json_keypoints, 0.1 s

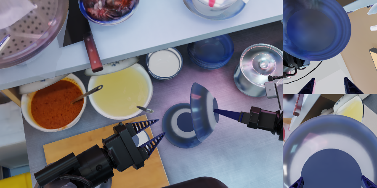R 328 -251 274, 61 74 -28, 16 -46 -88, 70. L 314 -67 318, 31 -94 -13, 89 24 39, 36. Camera 124 31 1084, 36 -10 -93, -26 -96 0
{"right": {"points": [254.8, -340.4, 306.8, 320.5, -230.6, 312.8, 334.8, -271.5, 234.4]}, "left": {"points": [276.7, 45.5, 334.2, 339.1, -60.7, 329.4, 288.9, -74.2, 307.5]}}

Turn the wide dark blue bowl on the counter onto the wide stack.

{"right": {"points": [273.6, -327.8, 310.5, 343.0, -225.9, 324.7, 354.5, -245.1, 265.5]}, "left": {"points": [277.5, 27.4, 327.9, 339.5, -79.1, 328.1, 288.3, -94.3, 311.6]}}
